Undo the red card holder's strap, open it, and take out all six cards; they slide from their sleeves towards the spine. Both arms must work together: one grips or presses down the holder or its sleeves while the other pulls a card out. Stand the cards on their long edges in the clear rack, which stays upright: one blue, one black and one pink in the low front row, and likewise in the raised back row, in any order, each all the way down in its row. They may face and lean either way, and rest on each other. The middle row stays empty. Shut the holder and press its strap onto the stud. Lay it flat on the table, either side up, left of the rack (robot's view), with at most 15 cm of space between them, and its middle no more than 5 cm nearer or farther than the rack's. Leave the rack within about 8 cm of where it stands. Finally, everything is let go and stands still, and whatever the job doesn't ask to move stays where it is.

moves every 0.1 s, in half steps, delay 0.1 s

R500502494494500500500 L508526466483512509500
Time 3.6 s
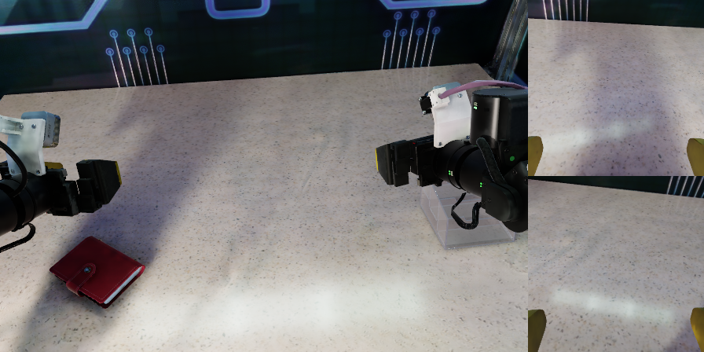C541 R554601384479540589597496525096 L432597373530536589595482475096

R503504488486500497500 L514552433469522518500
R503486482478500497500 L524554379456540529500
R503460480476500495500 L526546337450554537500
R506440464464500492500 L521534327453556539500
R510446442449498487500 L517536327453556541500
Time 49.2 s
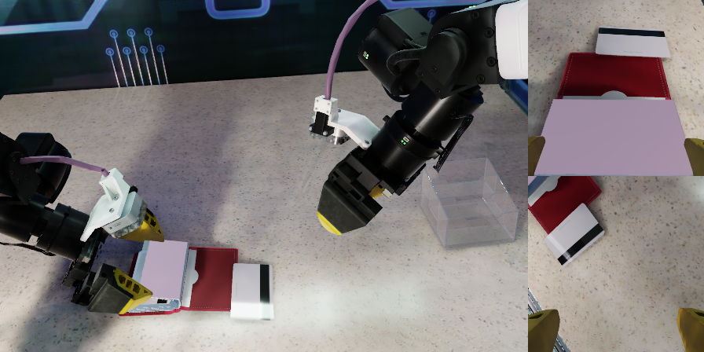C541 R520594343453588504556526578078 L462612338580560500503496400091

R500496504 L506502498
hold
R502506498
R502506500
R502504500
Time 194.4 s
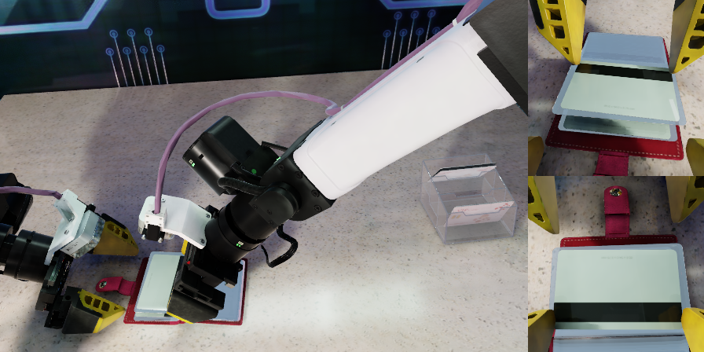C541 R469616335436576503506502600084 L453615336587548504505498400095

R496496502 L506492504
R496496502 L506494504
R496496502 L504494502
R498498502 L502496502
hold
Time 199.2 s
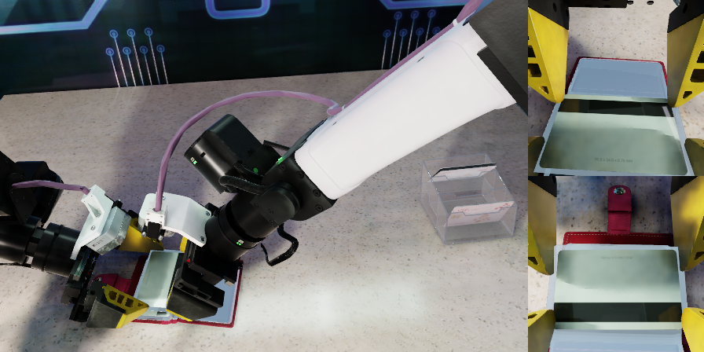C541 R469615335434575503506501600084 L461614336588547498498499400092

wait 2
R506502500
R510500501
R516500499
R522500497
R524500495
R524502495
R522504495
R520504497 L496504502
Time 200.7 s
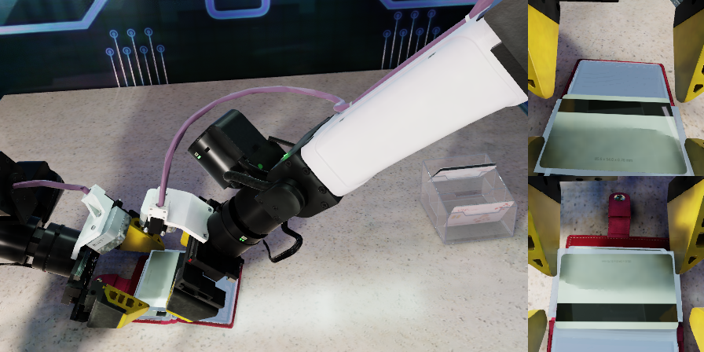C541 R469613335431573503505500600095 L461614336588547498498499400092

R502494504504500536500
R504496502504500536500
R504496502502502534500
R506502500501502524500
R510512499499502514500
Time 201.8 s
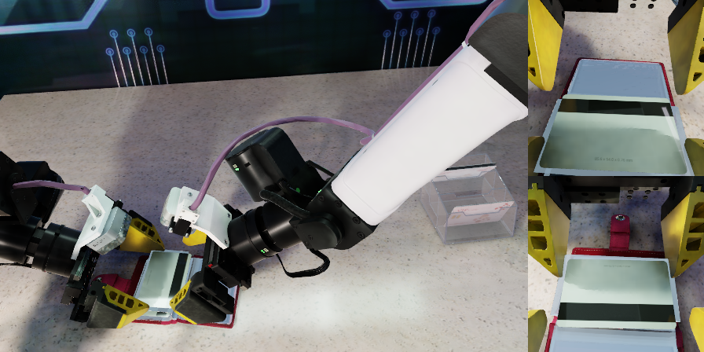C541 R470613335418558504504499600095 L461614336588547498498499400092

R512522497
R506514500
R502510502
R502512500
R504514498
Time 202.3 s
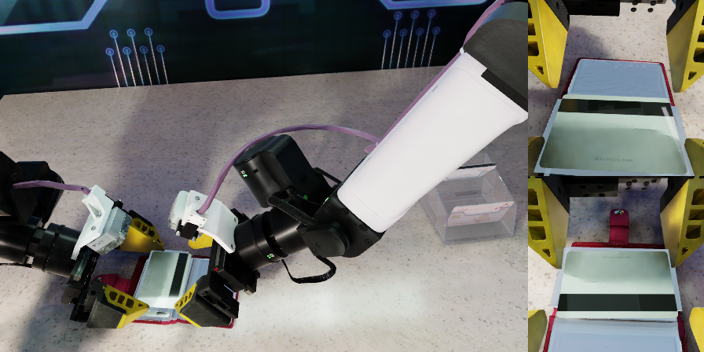C541 R471614335418557505506500600095 L461614336588547498498499400092

R504510496
R502504498
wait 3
R498500502
R496500502498502498500
R492500503498504500500
R486498503
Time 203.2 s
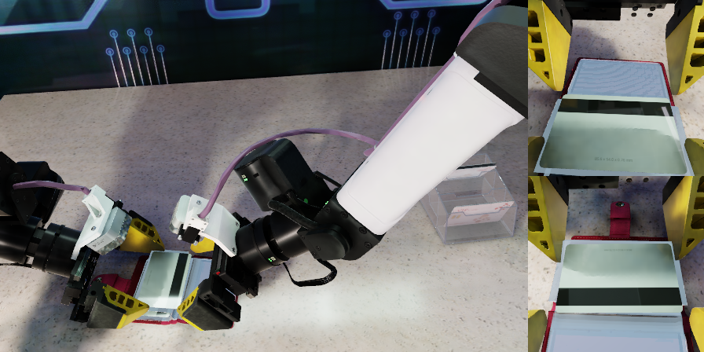C541 R472616335418558504506501600095 L461614336588547498498499400092

R484498503
R484494505
R484488507
R484486507506502502500
R484486507506502502500
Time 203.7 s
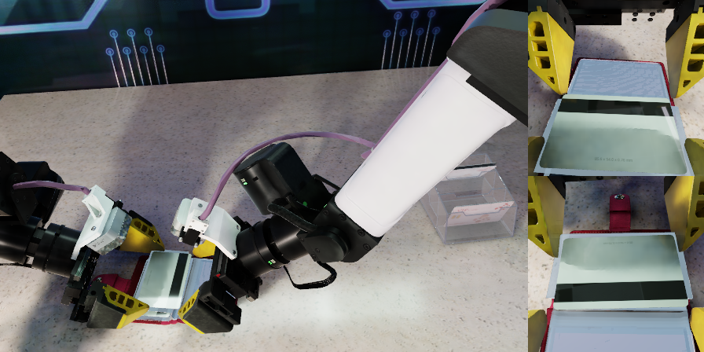C541 R472617335419559504507504600095 L461614336588547498498499400092

R484486507506502502500
R483486509506502502500
R485486509506502502500
R491492509
R498498506
hold
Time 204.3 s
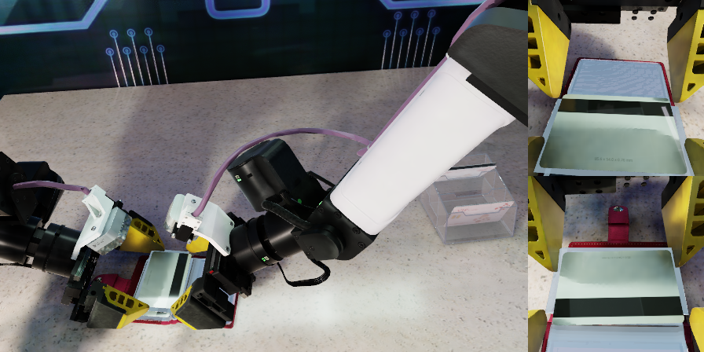C541 R470616335419558505508501600095 L461614336588547498498499400092

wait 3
R498498500
R496498500
R496500500
R496500500
hold
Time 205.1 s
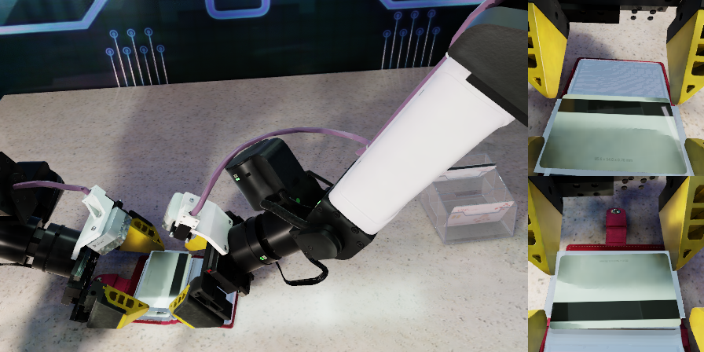C541 R469615336418558506508501600095 L461614336588547498498499400092

hold
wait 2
R502502500500500498495
R502502500500500498495
R502502500500500498493
R502502498500500498493
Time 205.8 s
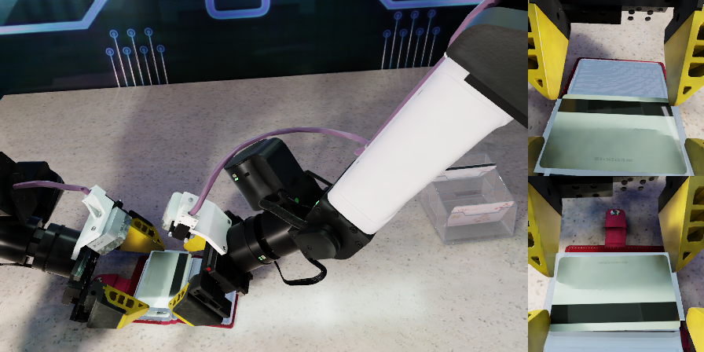C541 R469615336418557506508501600089 L461614336588547498498499400092

R502504498498500498493
R504502500498502498493
R504502500498502498493
R504502500498502498495
R502502500498500498495
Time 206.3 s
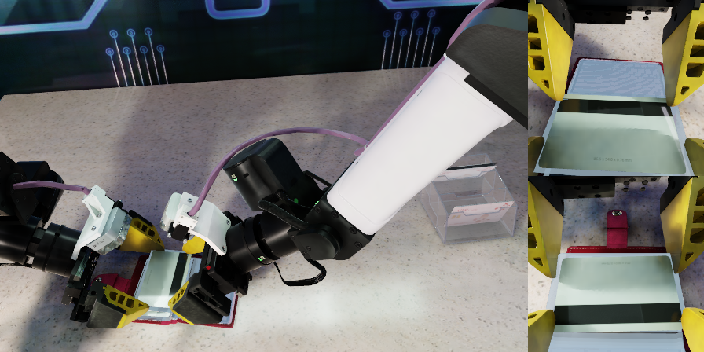C541 R469615336418558506508501600084 L461614336588547498498499400092

R502502500498500498507
R504502500
R504502500
hold
hold
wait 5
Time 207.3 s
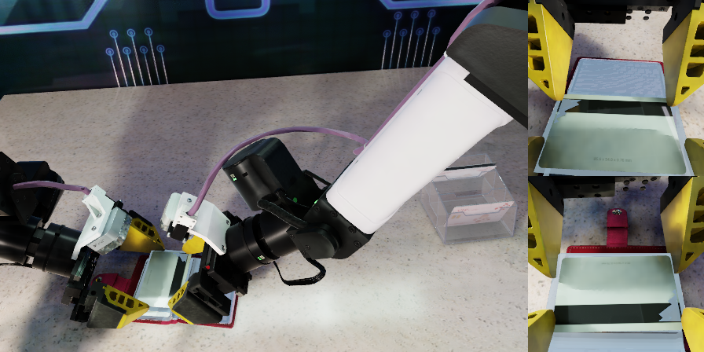C541 R469615336419558506508501600084 L461614336588547498498499400092

R502502498
hold
R502502496
R506502496
R510500495500498500500
R524500493
R537500492
R557500489
R571498488
R573494490
R567492492
R547488493504496506500
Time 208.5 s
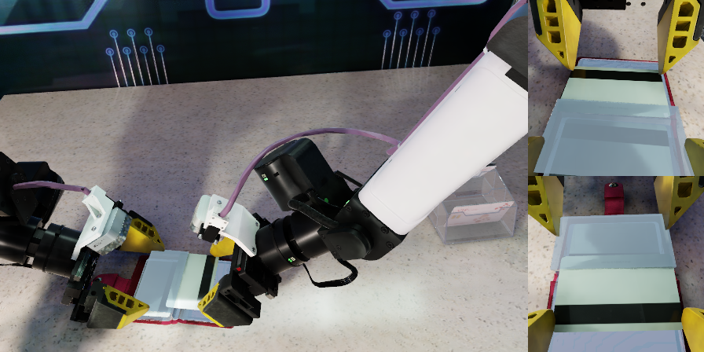C541 R481617335421561507511503599084 L461614336588547498498499400092

R527484490505494508500
R509478491505492510500
R500474494507492510500
R498474496507492510500
R498474496507494510500
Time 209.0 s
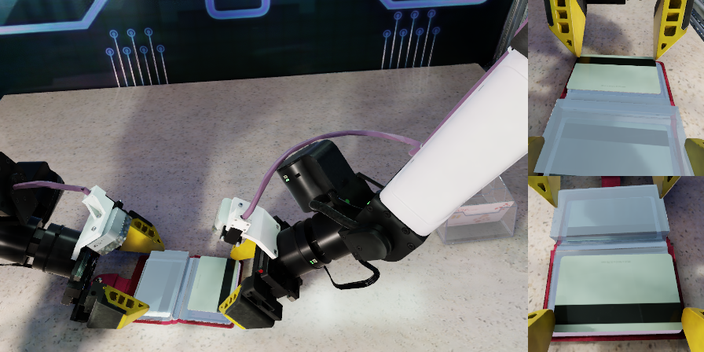C541 R485618335422562506511504599084 L461614336588547498498499400092

R498474496507494510500
R496474496507494510500
R496478498507494510500
R496486500505496508500
R496490502504498506500
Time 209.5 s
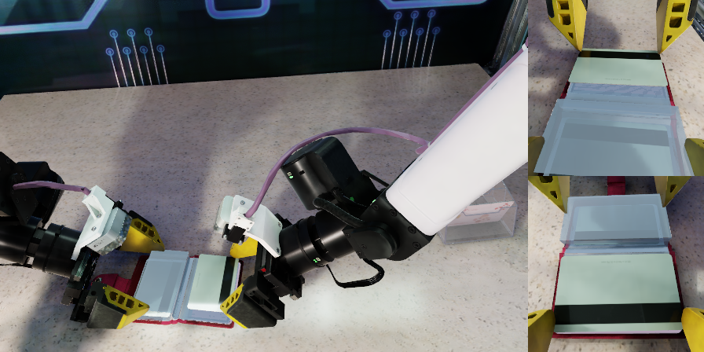C541 R485616334420560505508503600084 L461614336588547498498499400092

R496490504504498504500
R496492504
R496494504
R496496504
R498498502
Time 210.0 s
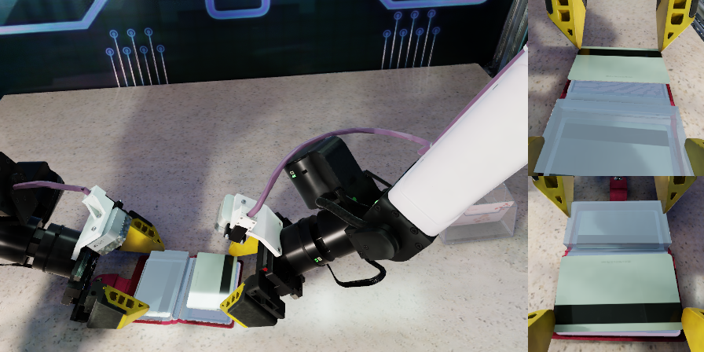C541 R485615334419558505507502600084 L461614336588547498498499400092

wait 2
R522504495487512485500
R547510487474520472500
R579488485461536455500
R607474485451550443500
R628458498450556439500 L498504500498498506500
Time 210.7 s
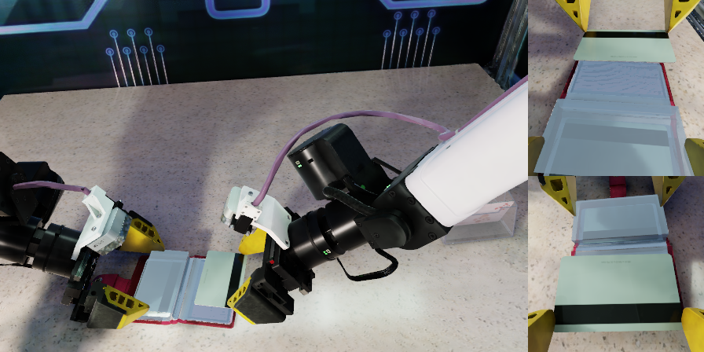C541 R489610332424564506514509599084 L461614336588547498498499400092

R642454505448560437500 L494508500493496510500
R664474510444560434500 L488512497490492533500
R676488507440560432500 L480514497486488557500
R684492503438560432500 L474508494490486592500
R684484499438558432500 L468500494493482616500
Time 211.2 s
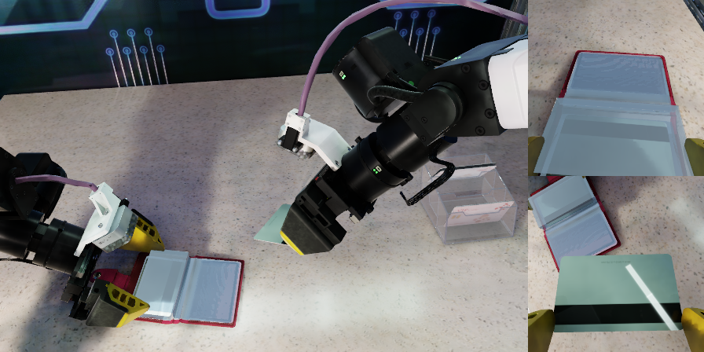C541 R515595342448584512555522581084 L461614336579561498499499400092

R680478499440558434500 L466490494494480628500
R679480497436556434500 L462484496498476632500
R677490495434556436500 L462480498500476632500
R675490495434556438500 L458474497504474632500
R665504488437554442500 L466472502506478631500
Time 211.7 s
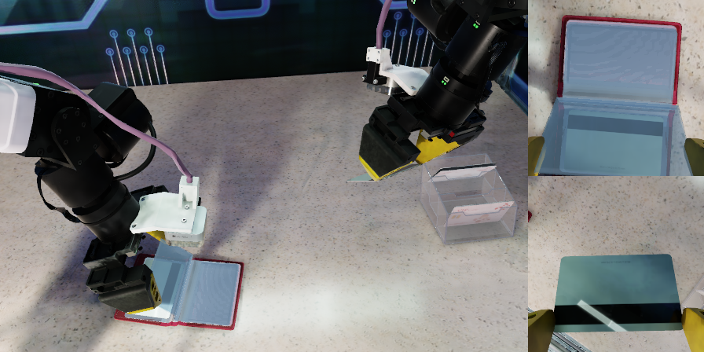C541 R541585353473596508583520552084 L465609335526596500498501400092

R655516484439552444500 L470470504510480629500
R638536472441548450500 L480474507510484623500
R624544470443546454500 L485474511513488617500
R592540464450534463500 L491482515512492591500
R568528464458524471500 L499486520514496567500
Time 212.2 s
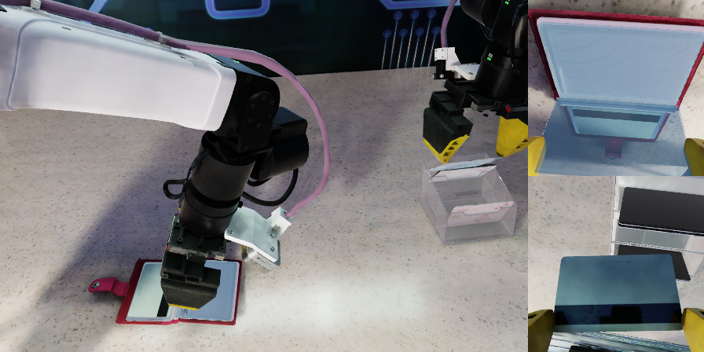C541 R566589358494599491598508518084 L473609335459591500499500400092

R540514462467512480500 L491480515514498539500
R528506464471506484500 L491478513511500523500
R520504463473504486500 L485478511509500515500
R518504463473504488500 L487480511507502510500
R518504463473504488500 L489484511507502510500
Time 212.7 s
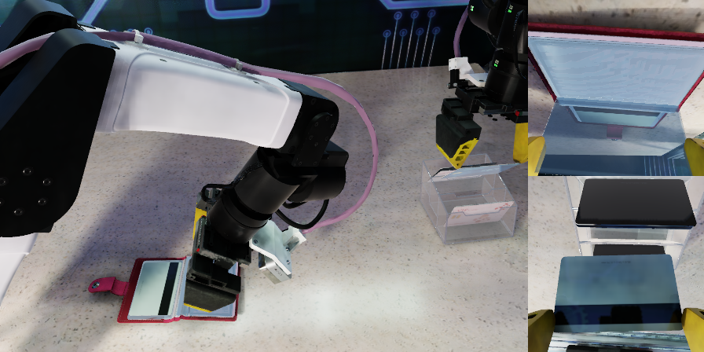C541 R570591359498599487599504512084 L474609336444583501501502400092

R518504463473504488500 L489484511507502510500
R516504463475502488500 L489484511507502510500
R512500465478502493500 L489484511507502510500
R508496470484500495500 L491488511505502508500
R503494478490500497500 L496494508506502506500
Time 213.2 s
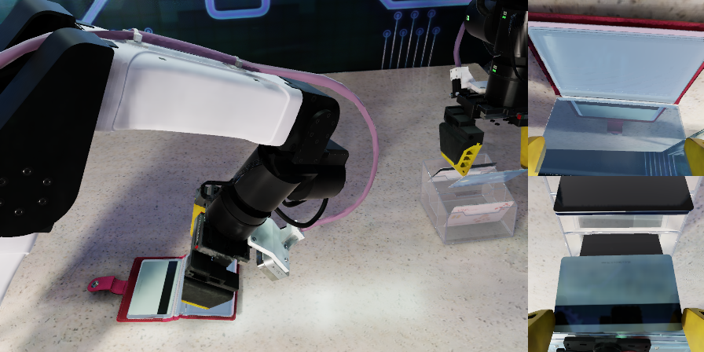C541 R572592356502598478600500510084 L473608336442581502501503400092

R501496486494500500500 L498498506
R498498494
hold
L504502500
L504502500
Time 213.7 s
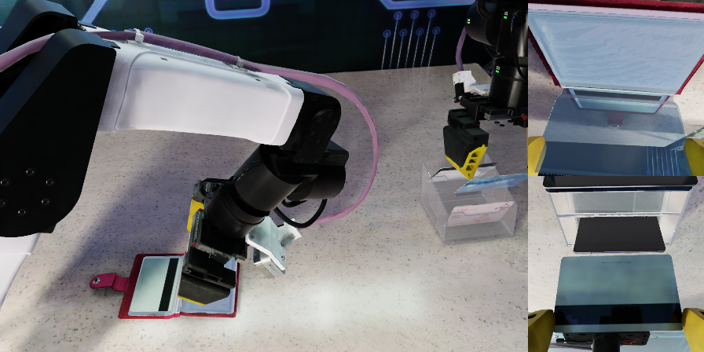C541 R573591354503597474600499510084 L472607337440580504500505400092

L504502500
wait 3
R498508508
R499514512498500500500
R499526520494500500500
R498534526492500500500
R499528522494500500500
R499518516
R497508510
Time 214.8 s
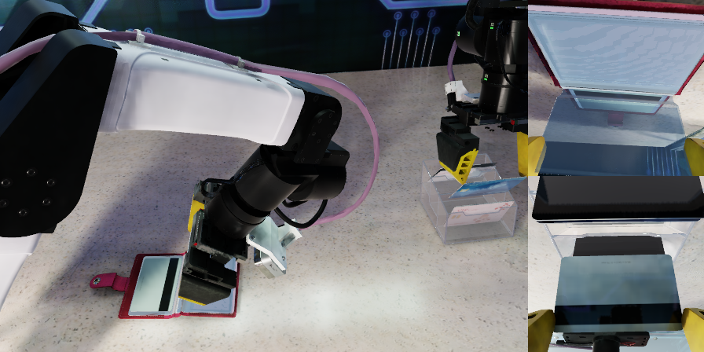C541 R573596357504595469600500510084 L472607337440580504500505400092

R498504508
R498504508
R498504508
R498504508
R498504508
R500504508
R500504506
R500502506
hold
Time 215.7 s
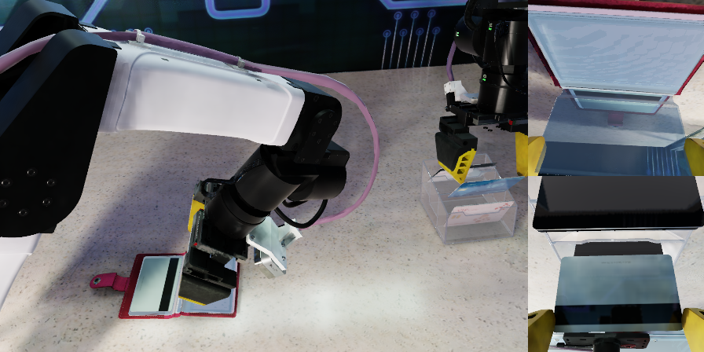C541 R573596358503595470600499509084 L472607337440580504500505400092

hold
hold
R502502500496500500504 L502502500500500498514
R504506500
R504518500488500499500 L502500498498500496500
R504530500482500499500 L502498498496500494500
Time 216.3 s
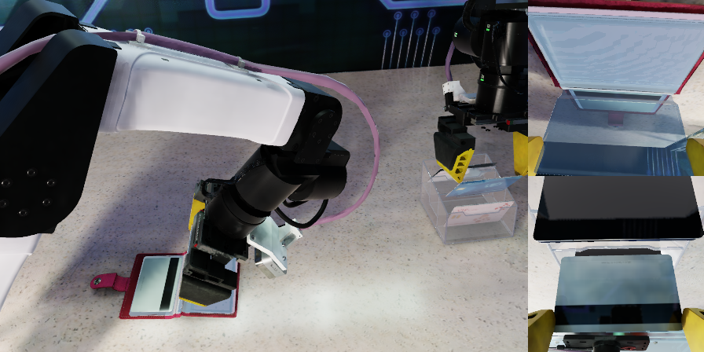C541 R572598359504595469600499509084 L472607337440580505500506400094

R502540500480500499500 L508484497495502484500
R502544494478500499500 L514472499494504472500
R503536490482500497500 L512456505493506449500
R502526492486500497500 L509440509494508430500
R502514492490498497500 L487440517495510412500
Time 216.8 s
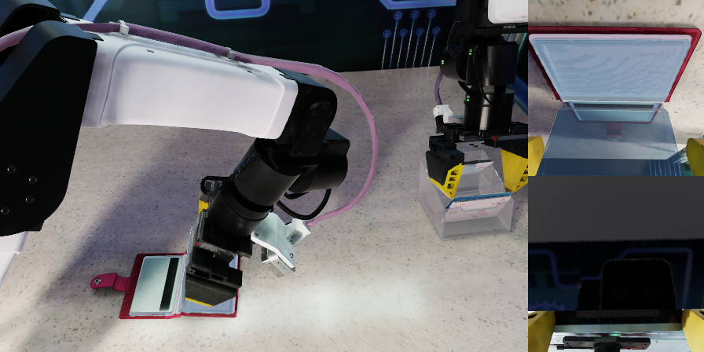C541 R573606359504591459600500509084 L475605336455589502498501400094

R502510492492498500500 L476452525498510400500
R502510492492498500500 L470484526500512396500
R502510492492498500500 L476504529507512394500
R500508492494498500514 L496530526510510400469
R500508492494498500512 L514544525516508407469
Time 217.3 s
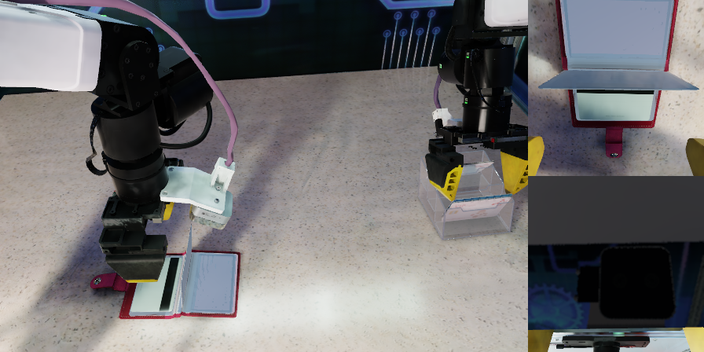C541 R573606360505590457600499509085 L462602338502600498502498400087

R500506492494498500508 L545542523515506421483
R500504492 L561534522516502435500
R500490492498498502500 L579514525515500449500
R500480492502498502500 L581510521512498461500
R490458495512494507500 L579508513508496472500
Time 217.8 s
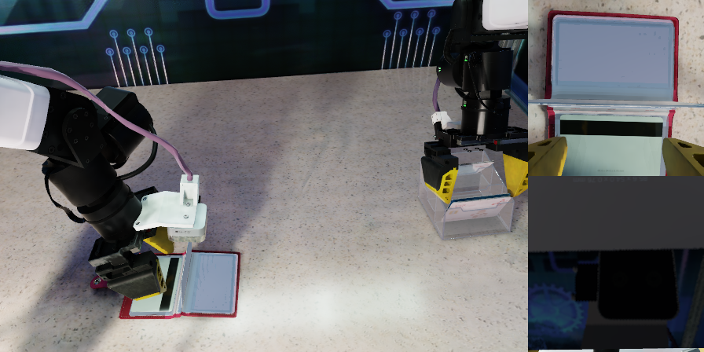C541 R573607360505590457600499509095 L467613338537593499502498400064

R478436499523490513500 L580510503503498480500
R440424494538472528500 L568508498501498484500
R402418490552456541500 L558504498499498486500
R357432477557438554500 L542482501499500480500
R333448474558426562500 L532462498500504474500
